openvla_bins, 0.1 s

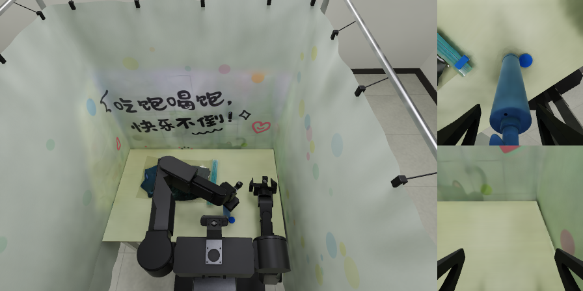R 242 193 1340, 5 -58 81, 100 2 -5, 99. L 41 300 1223, 1 57 82, 73 56 -39, 62. Camera 1358, -2 -56 -83

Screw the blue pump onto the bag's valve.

128 128 128 128 128 128 253 128 129 130 128 128 128 156
